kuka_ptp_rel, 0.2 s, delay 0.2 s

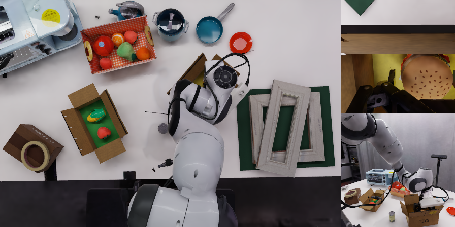R joints -10 39 -8 -110 10 149 -73, 588 -191 47, 0 0 -100, -75 66 0, 82. Camera 441 -23 1165, 6 -2 -100, 0 -100 2

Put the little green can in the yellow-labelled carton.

PTP_REL {A1 0.11, A2 -0.67, A3 -0.12, A4 -0.27, A5 -0.13, A6 -0.42, A7 0.09}
GRIP(81.6)
